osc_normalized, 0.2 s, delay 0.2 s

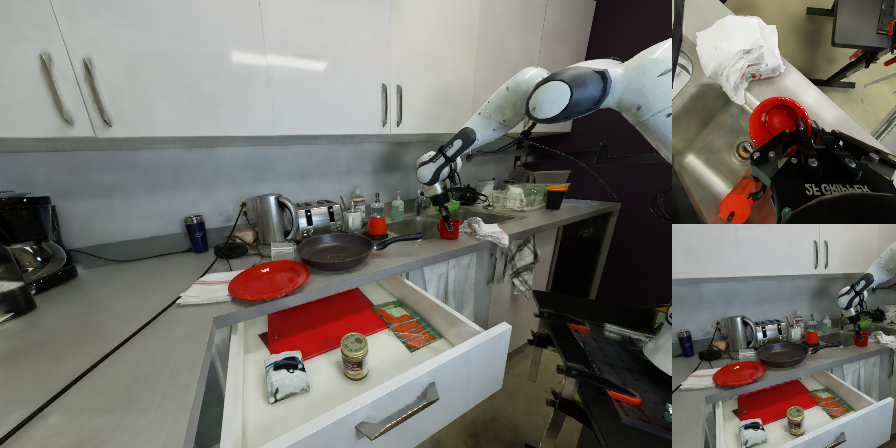R 457 -425 63, -35 -3 -94, -8 100 0, 12. Camera 417 613 351, 51 -82 -25, -86 -51 -7

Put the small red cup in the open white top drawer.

[0.013, 0.024, 0.084, 0.000, 0.000, 0.000, 0.99]
